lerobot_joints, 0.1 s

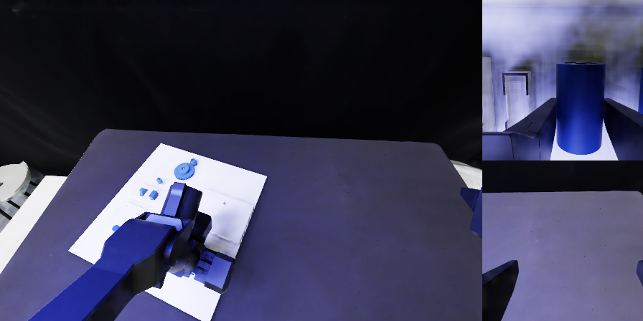R joints 0 70 73 -43 1 1, 354 -253 274, 77 -2 -64, -2 -100 0, 86. L joints -6 91 53 -42 2 11, 294 213 32, 17 -5 -98, -29 -96 0, 28. Camera 178 94 543, 62 6 -78, 8 -100 -2
{"right_j1.pos": -0.4, "right_j2.pos": 69.7, "right_j3.pos": 73.0, "right_j4.pos": -43.2, "right_j5.pos": 0.8, "right_j6.pos": 0.7, "right_grip.pos": 100, "left_j1.pos": -6.5, "left_j2.pos": 91.3, "left_j3.pos": 53.1, "left_j4.pos": -41.8, "left_j5.pos": 1.6, "left_j6.pos": 10.5, "left_grip.pos": 33}

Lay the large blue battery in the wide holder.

{"right_j1.pos": -0.4, "right_j2.pos": 69.7, "right_j3.pos": 73.0, "right_j4.pos": -43.2, "right_j5.pos": 0.8, "right_j6.pos": 0.7, "right_grip.pos": 100, "left_j1.pos": -6.6, "left_j2.pos": 91.4, "left_j3.pos": 53.4, "left_j4.pos": -42.4, "left_j5.pos": 1.4, "left_j6.pos": 10.5, "left_grip.pos": 0}
